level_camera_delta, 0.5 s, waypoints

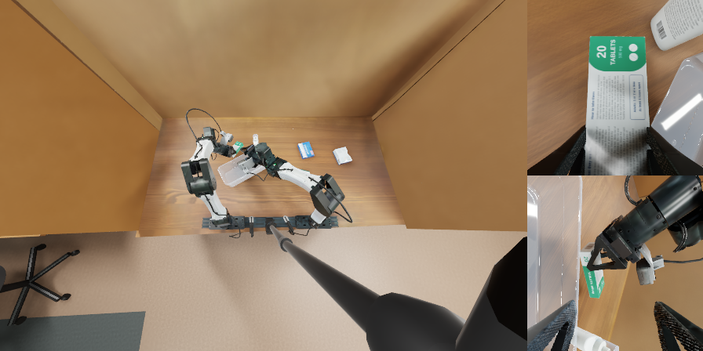R -101 730 374, -74 47 48, -29 -87 40, 64. L -200 846 448, 45 85 29, 85 -30 -44, 44. Camera 922, 0 95 32, 100 0 0

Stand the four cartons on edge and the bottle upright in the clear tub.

R500500500500500500499 L510420454501522480495
